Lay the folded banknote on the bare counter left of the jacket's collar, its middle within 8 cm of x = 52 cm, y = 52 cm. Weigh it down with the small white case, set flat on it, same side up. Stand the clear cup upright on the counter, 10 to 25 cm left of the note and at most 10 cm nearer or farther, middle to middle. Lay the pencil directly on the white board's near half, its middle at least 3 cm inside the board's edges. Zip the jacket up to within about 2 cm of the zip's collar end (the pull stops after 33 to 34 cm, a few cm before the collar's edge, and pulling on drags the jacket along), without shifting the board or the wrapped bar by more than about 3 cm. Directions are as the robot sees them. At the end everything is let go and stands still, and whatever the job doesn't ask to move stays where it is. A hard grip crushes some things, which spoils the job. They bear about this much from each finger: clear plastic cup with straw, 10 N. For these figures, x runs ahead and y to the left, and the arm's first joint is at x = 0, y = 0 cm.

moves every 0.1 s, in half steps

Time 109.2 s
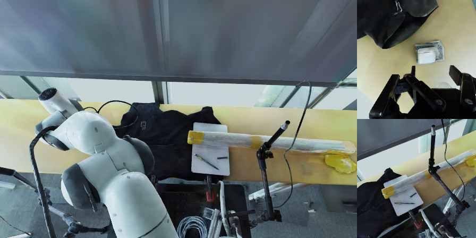C561 R378734358500600500444500417071e456623280

R498502503
R499504502
R498504499
R498506499
R498504499
hold
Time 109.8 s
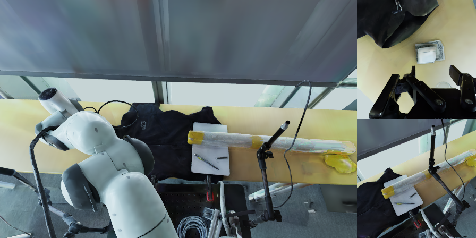C561 R377734359500600500444500417071e456623280

hold
hold
hold
hold
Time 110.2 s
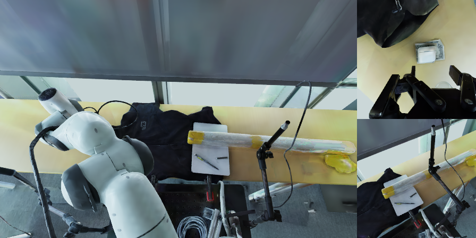C561 R377734359500600500444500417071e456624280

hold
hold
hold
hold
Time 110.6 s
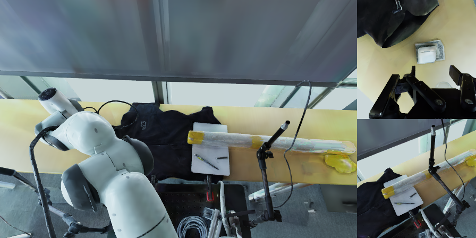C561 R377734359500600500444500417071e456624280

hold
hold
hold
hold
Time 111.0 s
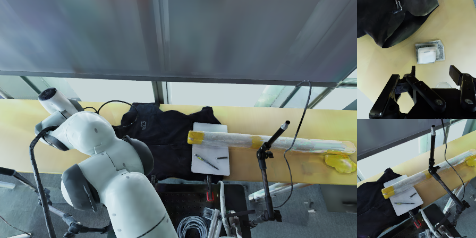C561 R377734359501600500444500417071e456624280

hold
hold
hold
hold
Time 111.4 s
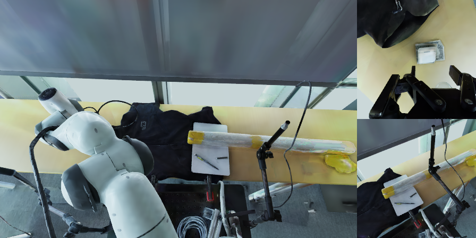C561 R377734359501600500444500417071e456624280

done
